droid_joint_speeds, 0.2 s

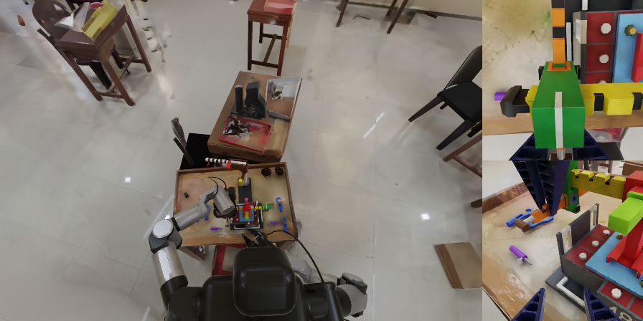R joints -11 -44 61 -117 44 24 -14, 317 8 104, 68 66 -32, 67 -74 -8, 35. L joints -72 43 -63 -88 74 86 31, 395 102 122, 4 -3 -100, -2 -100 2, 19. Camera 51 19 1338, 50 -1 -87, -4 -100 -2

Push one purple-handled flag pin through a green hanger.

[0.00, 0.00, 0.00, 0.00, 0.00, 0.00, 0.00, 0.66, 0.00, 0.00, 0.00, 0.00, 0.00, 0.00, 0.00, 0.82]
